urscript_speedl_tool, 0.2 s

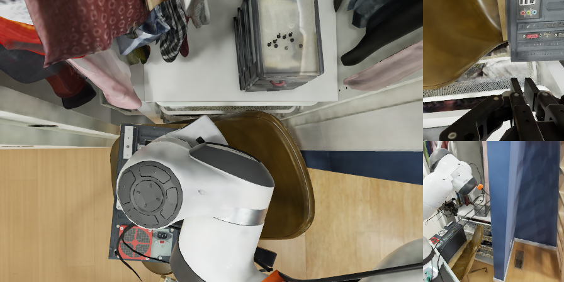R -4 658 1, 10 98 14, -99 7 15, 13. Camera 731, 8 100 2, 100 -8 0

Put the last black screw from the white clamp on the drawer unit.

speedl(in_tool([0.054, 0.083, 0.075, -0.05, 0.05, -0.02]), a=5)
rq_move(218)
